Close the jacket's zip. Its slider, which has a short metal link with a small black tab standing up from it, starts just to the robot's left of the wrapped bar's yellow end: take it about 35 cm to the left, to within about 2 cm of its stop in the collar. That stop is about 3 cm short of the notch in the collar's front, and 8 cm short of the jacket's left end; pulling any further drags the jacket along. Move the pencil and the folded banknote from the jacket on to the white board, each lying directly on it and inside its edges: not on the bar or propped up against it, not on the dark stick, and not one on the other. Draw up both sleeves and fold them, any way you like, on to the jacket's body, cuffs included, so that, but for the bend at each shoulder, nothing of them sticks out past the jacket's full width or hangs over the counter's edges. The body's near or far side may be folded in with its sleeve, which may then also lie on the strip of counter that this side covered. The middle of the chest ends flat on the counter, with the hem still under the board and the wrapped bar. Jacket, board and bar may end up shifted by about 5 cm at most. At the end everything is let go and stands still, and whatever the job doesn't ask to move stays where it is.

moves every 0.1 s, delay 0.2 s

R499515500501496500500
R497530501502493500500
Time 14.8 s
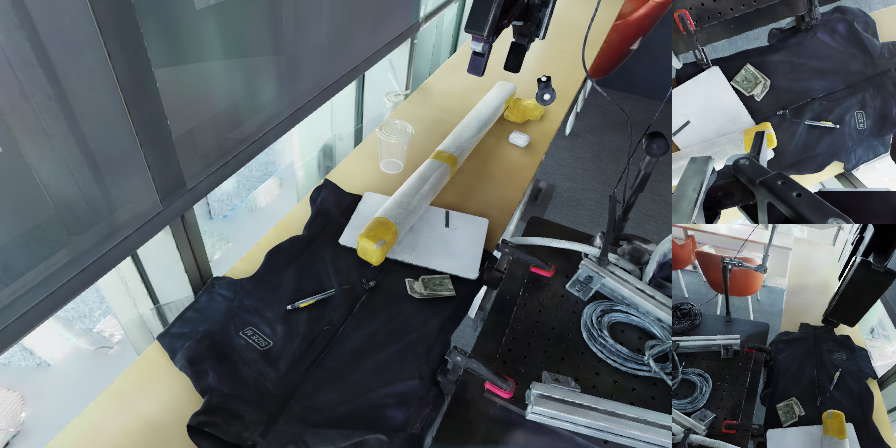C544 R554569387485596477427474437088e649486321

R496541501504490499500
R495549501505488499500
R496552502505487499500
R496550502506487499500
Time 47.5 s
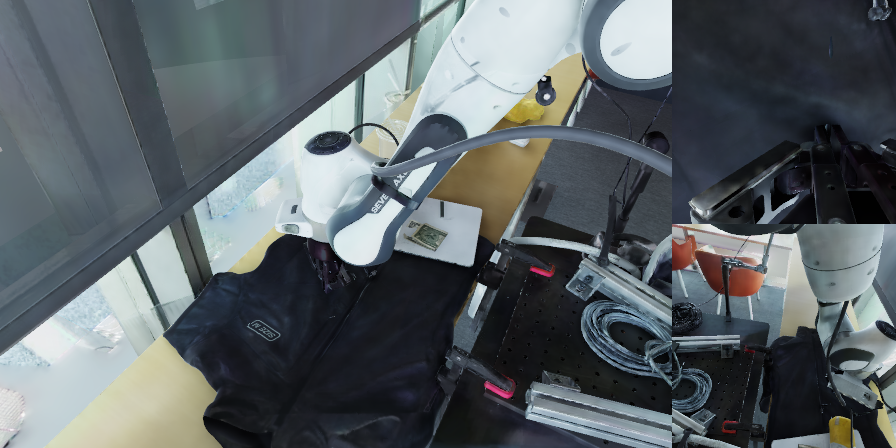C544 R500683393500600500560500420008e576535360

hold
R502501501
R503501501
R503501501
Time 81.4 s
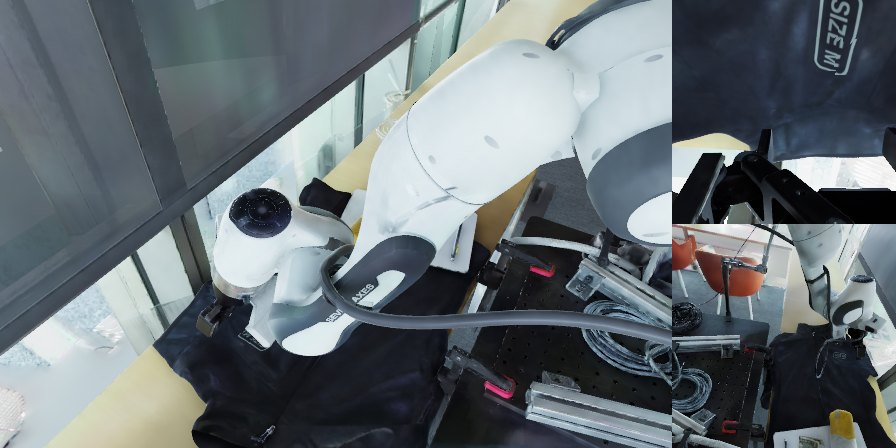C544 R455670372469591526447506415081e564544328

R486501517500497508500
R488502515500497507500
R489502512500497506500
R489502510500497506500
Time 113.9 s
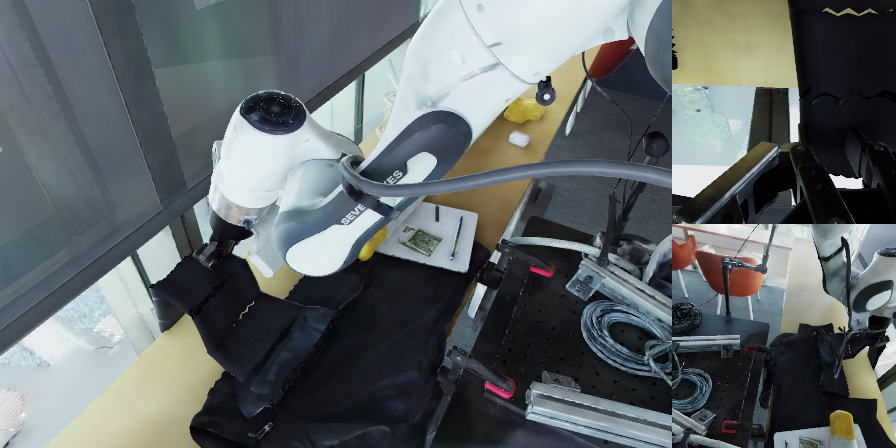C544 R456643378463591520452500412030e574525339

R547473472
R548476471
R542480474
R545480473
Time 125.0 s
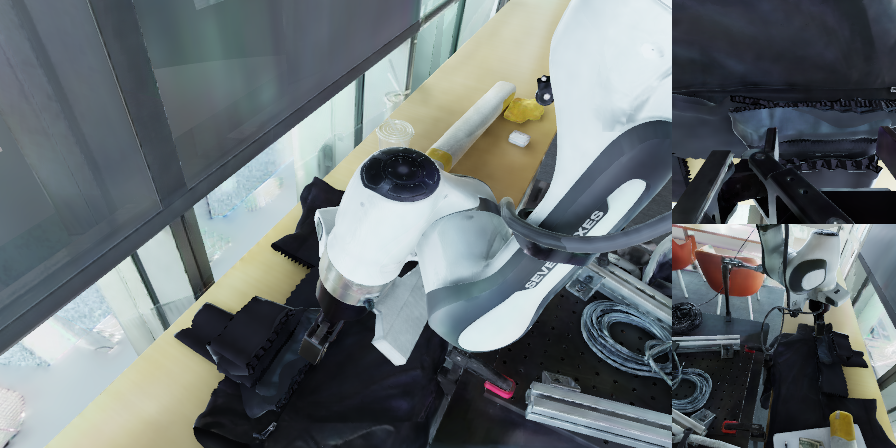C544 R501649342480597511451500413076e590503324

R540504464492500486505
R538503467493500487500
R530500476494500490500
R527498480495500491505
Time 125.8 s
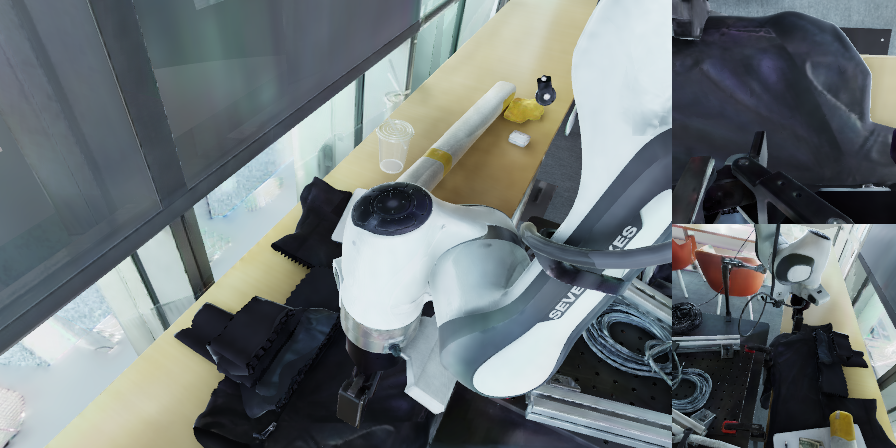C544 R516655324501600499451500413089e592502324

R517496491497500495500
R516495492498501495500
R515495493498501495500
R515495493498501495500
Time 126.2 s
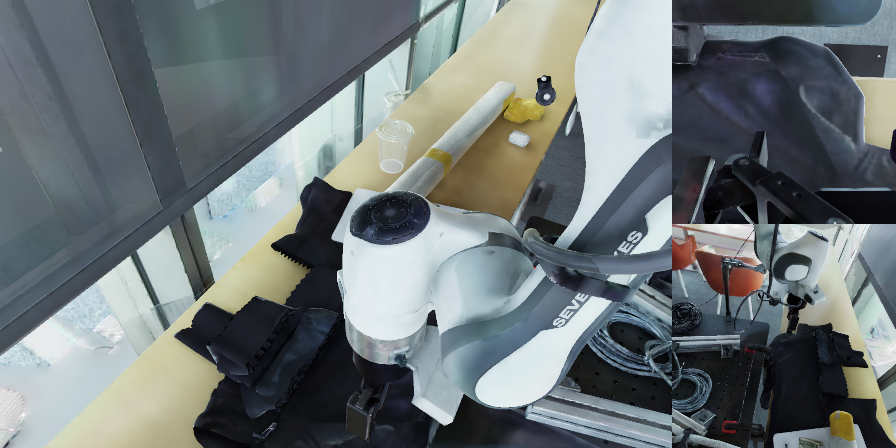C544 R520656321505600497451500413088e592502324

R514495493498500495500
R512495495498500496500
R510494497498500497500
R508494499
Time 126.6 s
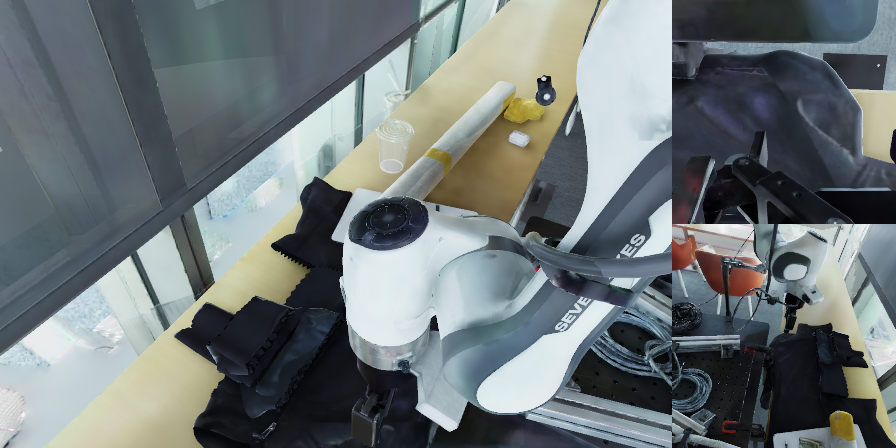C544 R522656319508600496451500413088e592502323

R508494500
R508494500
R508494500
R507494500
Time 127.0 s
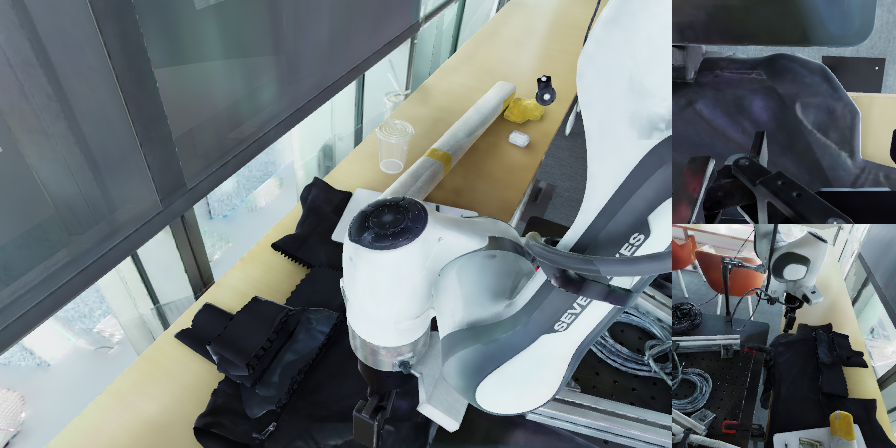C544 R522656318508600495451500413088e592502324

R505494500
R503496500
R502498500
hold
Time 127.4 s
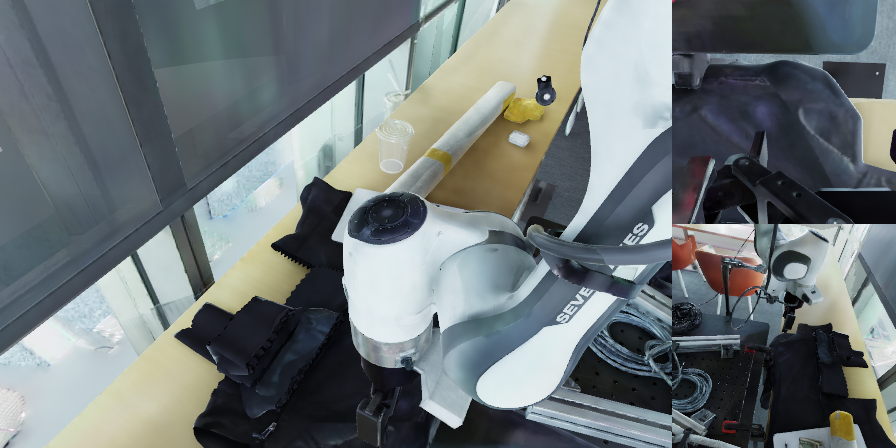C544 R524655318510599494451500413088e593501324

hold
hold
hold
hold
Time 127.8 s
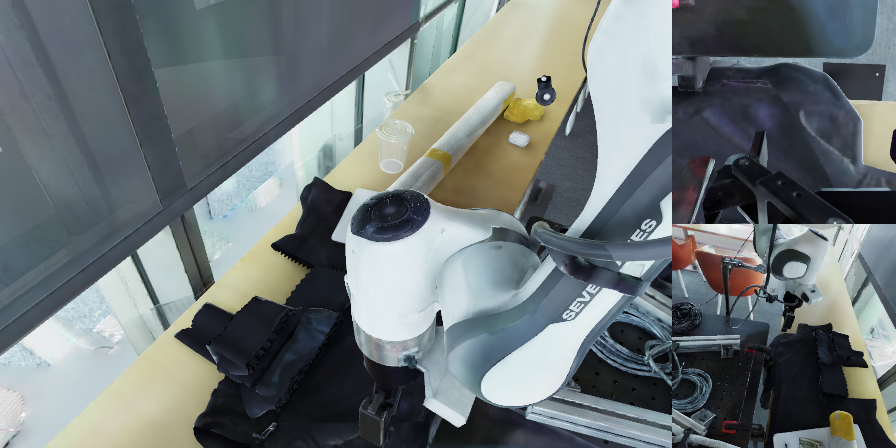C544 R524655318510599494451500413088e594501324

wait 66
R504514500501501500494
R508529500501501500494
R510536499
R511544499500500500494
R510547500500500500494
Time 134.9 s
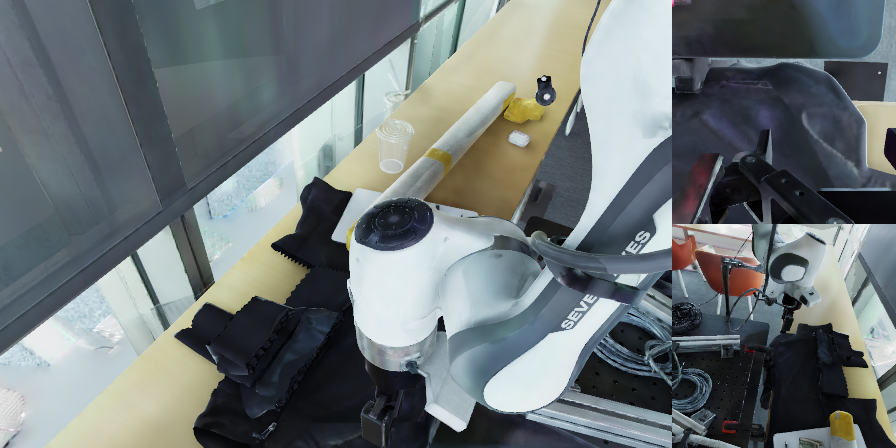C544 R525658318509599495450500413082e591503324

R509543501500500500495
R508543501500500500495
R507540500500500500495
R505536500
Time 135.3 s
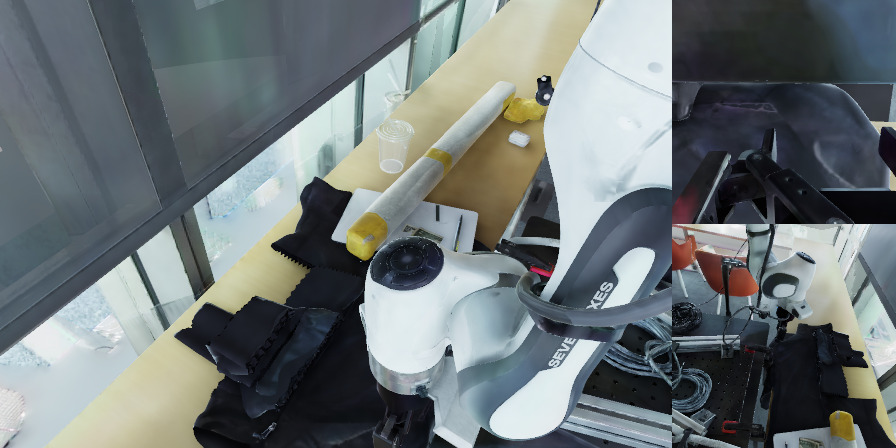C544 R529671318509599495450500413076e584509324

R501527500
R498523500
R495520500
R495518500
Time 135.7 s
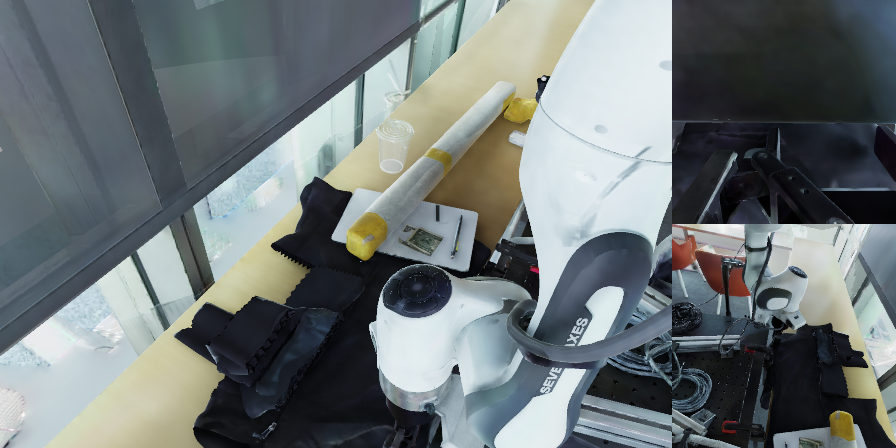C544 R533681318509599495450500413071e578515324

R495514500
R495513500
R495512501
R495512501
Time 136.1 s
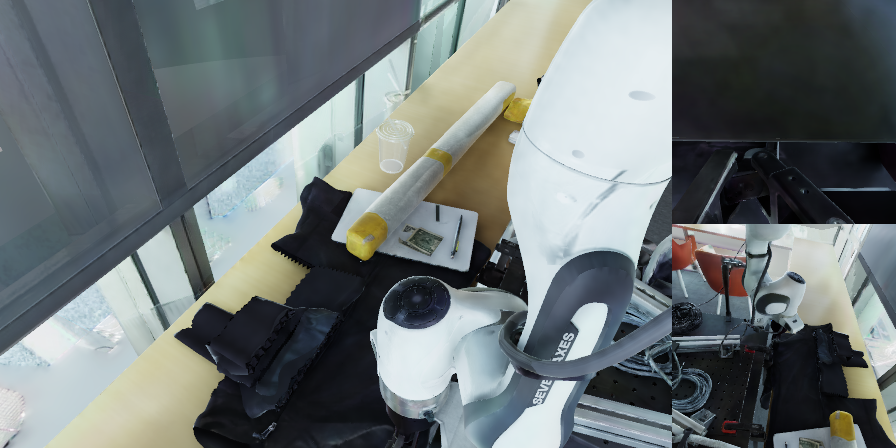C544 R533685318509599495450500413071e576519324

R496513501
R496513500
R496512500
R495509500500499500460
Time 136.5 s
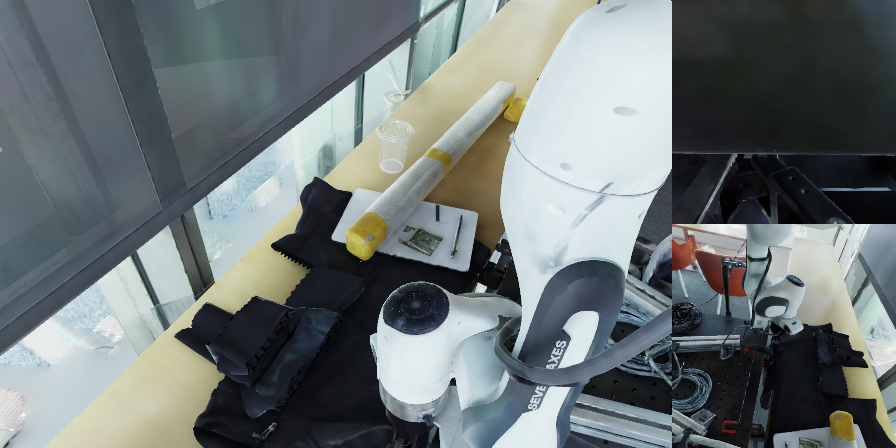C544 R533688318509599495450500414071e574521324

R495506500500499500460
R495504501500499500460
R496503502500500500460
R496503502500500499460
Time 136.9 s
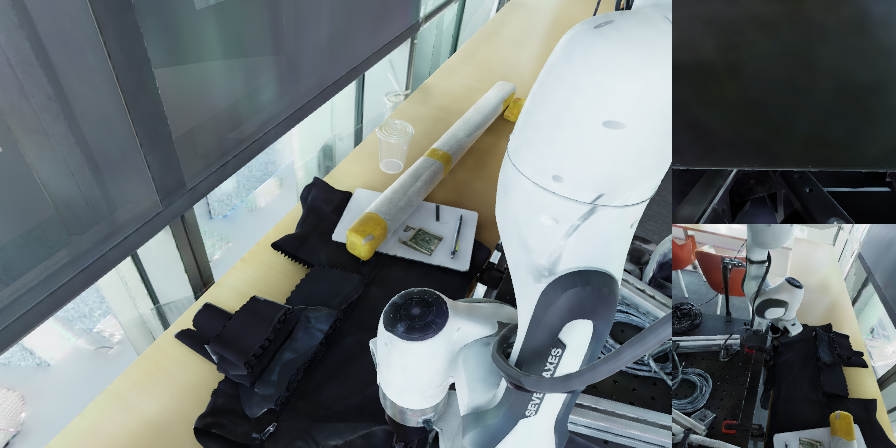C544 R533690317509599495450500413059e573523324

R496503502500500499460
R496503501500500499460
R496503501500500499460
R496503501
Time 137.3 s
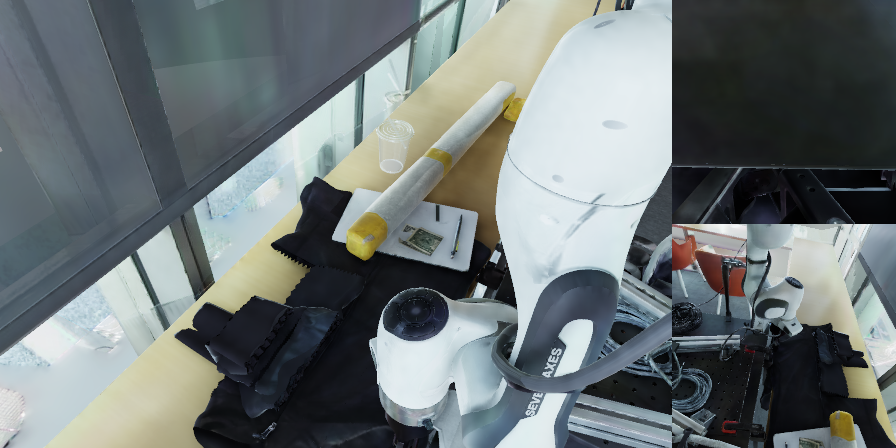C544 R533690318509599495450500413056e573522324

R496503501
R496503501
R496503501
R496503501
R496503501
R496503501
R496503501
R496503501
R496503501
R496503501
R496503501
R496503501
R496503501
R496503501
R496503501
R496503501
R496503501
R496503501
R496503501
R496503501
R496503501
R496503501
R496503501
R496503501
R496503501
R496503501
R496503501
R496503501
R496503501
R496503501
R496503501
R496503501
R496503501
R496503501
R496503501
R496503501
R496503501
R496503501
R496503501
R496503501
R496503501
R496503501
R496503501
R496503501
R496503501
R496503501
R496503501
R496503501
R496503501
R496503501
R496503501
R496503501
R496503501
R496503501
R496503501
R496503501
R496503501
R496503501
R496503501
R496503501
R496503501
R496503501
R496503501
R496503501
R496503501
R496503501
R496503501
R496503501
R496503501
R496503501
R496503501
R496503501
R496503501
R496503501
R496503501
R496503501
R496503501
R496503501
R496503501
R496503501
R496503501
R496503501
R496503501
R496503501
R496503501
R496503501
R496503501
R496503501
R496503501
R496503501
R496503501
R496503501
R496503501
R496503501
R496503501
R496503501
R496503501
R496503501
R496503501
R496503501
R496503501
R496503501
R496503501
R496503501
R496503501
R496503501
R495500497
R493496493499501499490
R492483491496501494490
R492471489493502489490
R489457491490502484490
R486446493487502482490
R481441498485501481490
